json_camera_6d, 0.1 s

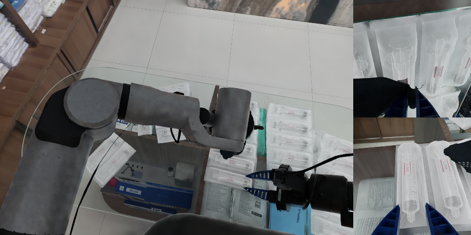R 215 195 700, -79 4 61, 27 -88 40, 29. L 197 32 733, 32 8 94, 15 -99 3, 9. Camera 730, 0 -41 -91
{"right": {"position": [0.215, 0.195, 0.700], "rotation": [-0.556, -0.480, -0.679, 0.267, -0.876, 0.401], "gripper": 0.029}, "left": {"position": [0.197, 0.032, 0.733], "rotation": [-0.936, -0.132, 0.327, 0.150, -0.988, 0.033], "gripper": 0.009}}

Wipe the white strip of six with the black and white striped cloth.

{"right": {"position": [0.215, 0.195, 0.700], "rotation": [-0.556, -0.480, -0.679, 0.266, -0.876, 0.401], "gripper": 0.000}, "left": {"position": [0.203, 0.001, 0.750], "rotation": [-0.922, -0.149, 0.356, 0.140, -0.989, -0.052], "gripper": 0.000}}
